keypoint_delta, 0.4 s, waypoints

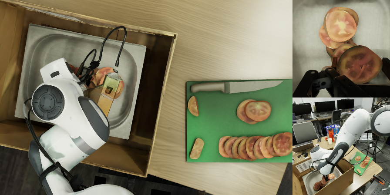R -237 1144 -125, 2 100 -4, -33 -4 -94, 71. Camera 1256, -6 99 -12, 100 6 0

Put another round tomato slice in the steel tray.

R487560517502498512499503504
